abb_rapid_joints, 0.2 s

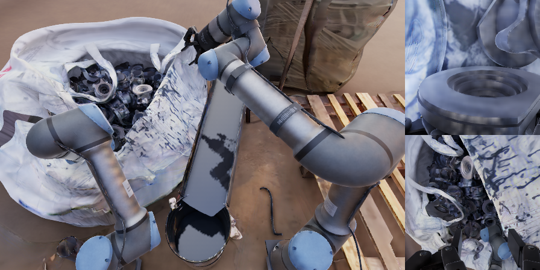R joints -54 -103 -69 -54 106 85, 630 39 712, 38 61 -70, -54 -47 -70, 54. L joints -61 -135 -103 -51 83 77, 533 452 51, -21 -26 -94, -70 -63 33, 79. Camera -123 -14 1148, 63 0 -78, -2 -100 -2
T_ROB_R: MoveAbsJ [-54.3,-103.2,-68.8,-54.3,106.0,85.4], vmax, fine, tool0;
T_ROB_R: g_MoveTo 53.6;
T_ROB_L: MoveAbsJ [-61.0,-134.5,-103.0,-50.8,83.0,77.1], vmax, fine, tool0;
T_ROB_L: g_MoveTo 79.0;

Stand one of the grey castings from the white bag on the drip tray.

T_ROB_R: MoveAbsJ [-51.5,-104.6,-66.4,-50.7,106.8,94.4], vmax, fine, tool0;
T_ROB_R: g_MoveTo 53.9;
T_ROB_L: g_MoveTo 38.4;
